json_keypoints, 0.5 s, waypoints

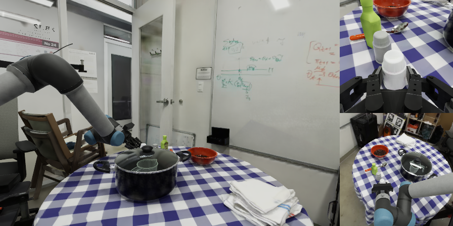R 674 323 37, 61 -56 -56, -67 -74 0, 40. Camera 348 -548 369, 50 86 -12, 87 -50 2
{"arm": {"points": [600.8, 389.3, 104.6, 694.3, 344.9, 36.8, 654.1, 300.5, 37.0]}}

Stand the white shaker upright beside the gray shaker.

{"arm": {"points": [599.1, 391.1, 105.5, 697.7, 351.9, 38.3, 647.6, 296.5, 38.5]}}
